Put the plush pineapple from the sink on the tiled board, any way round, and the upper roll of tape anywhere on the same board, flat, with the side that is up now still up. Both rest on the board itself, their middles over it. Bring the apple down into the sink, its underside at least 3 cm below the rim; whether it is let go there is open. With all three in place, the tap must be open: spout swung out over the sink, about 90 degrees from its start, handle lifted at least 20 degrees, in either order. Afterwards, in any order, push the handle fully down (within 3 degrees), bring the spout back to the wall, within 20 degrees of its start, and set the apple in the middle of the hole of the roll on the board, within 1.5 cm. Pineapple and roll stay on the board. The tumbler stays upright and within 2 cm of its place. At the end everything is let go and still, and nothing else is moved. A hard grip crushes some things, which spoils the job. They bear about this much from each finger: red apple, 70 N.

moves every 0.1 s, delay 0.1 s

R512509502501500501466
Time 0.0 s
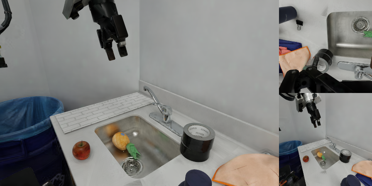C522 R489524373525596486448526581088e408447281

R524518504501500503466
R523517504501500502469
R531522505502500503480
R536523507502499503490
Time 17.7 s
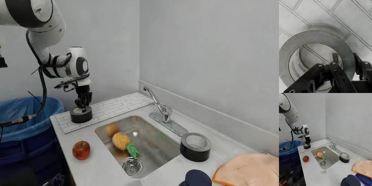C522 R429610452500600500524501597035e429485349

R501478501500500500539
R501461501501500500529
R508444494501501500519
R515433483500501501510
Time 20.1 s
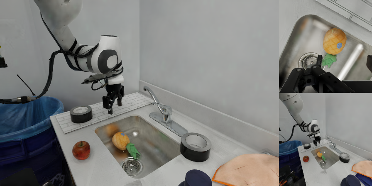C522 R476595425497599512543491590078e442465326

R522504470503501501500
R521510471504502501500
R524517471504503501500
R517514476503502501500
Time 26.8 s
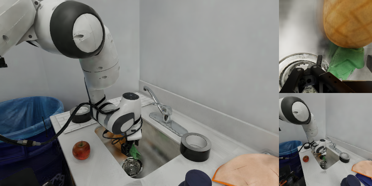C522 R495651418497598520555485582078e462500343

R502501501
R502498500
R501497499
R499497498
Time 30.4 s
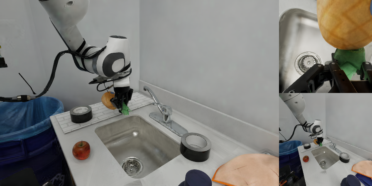C522 R484594428498598519559486579032e443466327

R487507544501504499490
R483507550500504499490
R487507543
R485507546501503500490
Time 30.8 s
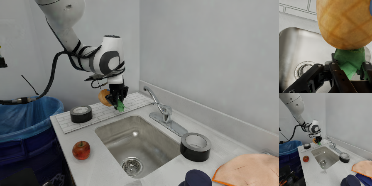C522 R477594436499598519562486577032e441468331

R484507548501503500490
R482507552501504499490
R487507544501503499490
R484512546501503499490
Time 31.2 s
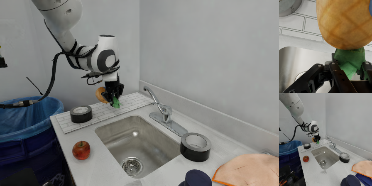C522 R471594445499598519565486575032e439472335

R483515547501503499490
R483517547501503499490
R485525543
R489530537
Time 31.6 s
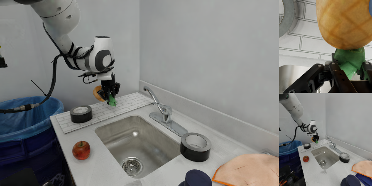C522 R465596453500598519567486573032e437476341

R494533531501502499490
R499526526
R502523523
R502520521
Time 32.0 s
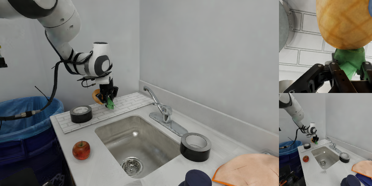C522 R462603457500598517569488572032e436482345

R502519519503499498490
R501518519503499498490
R501518519503499498490
R501517519503499498490
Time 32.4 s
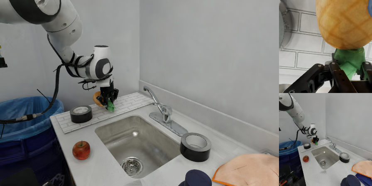C522 R462606457500599517569488572032e436484347

R501517519503500498490
R501517519504500498490
R501514519504500498490
R501511519504499499490
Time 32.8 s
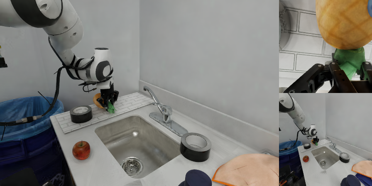C522 R462609457500599516569488572032e436486348

R501509518503499499490
R501507519504499499490
R500507518503499499490
R500507517503499499490
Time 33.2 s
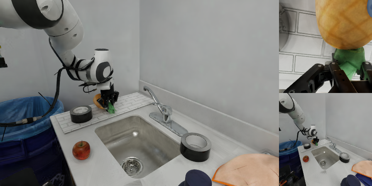C522 R462610458500599517569488572032e437487348

R500507515503499499490
R500506511
R500504507
R500501503
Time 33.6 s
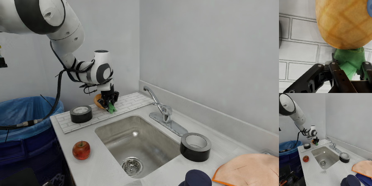C522 R462612462501598519568485572031e436489350

hold
R500499498
R500499497
R499499497
R499499498
R499499498
R499499498
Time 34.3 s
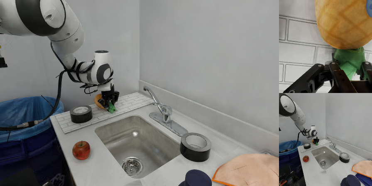C522 R462612463501598520568485572031e436490351

R499499498
R499499498
R499499498500500500540
R499499498500500500540
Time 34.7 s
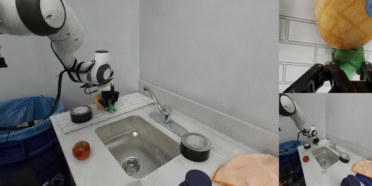C522 R462612463501598520568485572031e436490351

R499499497500500500540
R499499497500500500539
R499499498500500500530
R499498498500500500520
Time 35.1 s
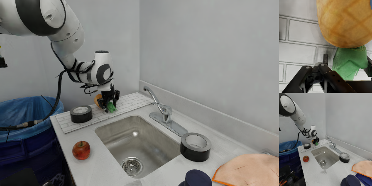C522 R462612462501598520568485572065e436490350

R499482496500500500510
R499467493
R504446489500500499500
R510431484500501499500
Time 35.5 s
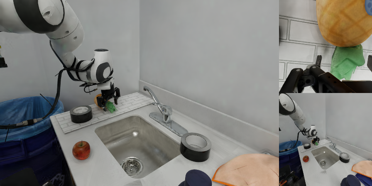C522 R462608463501598521568484572080e436488349

R525428482501501498500
R538430482502502497500
R550438484503502496500
R556446486503502495500
